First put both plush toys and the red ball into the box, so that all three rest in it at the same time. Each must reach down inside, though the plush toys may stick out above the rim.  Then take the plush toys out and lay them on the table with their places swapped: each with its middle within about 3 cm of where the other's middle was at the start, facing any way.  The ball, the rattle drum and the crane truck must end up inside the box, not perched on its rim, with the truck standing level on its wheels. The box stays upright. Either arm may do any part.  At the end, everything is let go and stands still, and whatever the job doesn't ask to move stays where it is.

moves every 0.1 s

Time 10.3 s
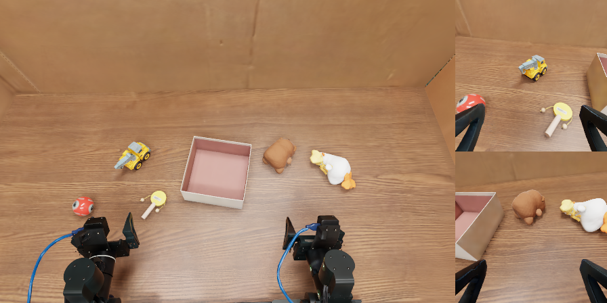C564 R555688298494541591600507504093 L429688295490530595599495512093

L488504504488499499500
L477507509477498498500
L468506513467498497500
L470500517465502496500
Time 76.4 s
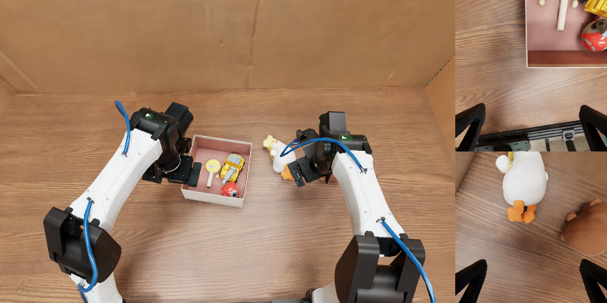C564 R562691333498597523590492542092 L469683314504599489599495486092

done
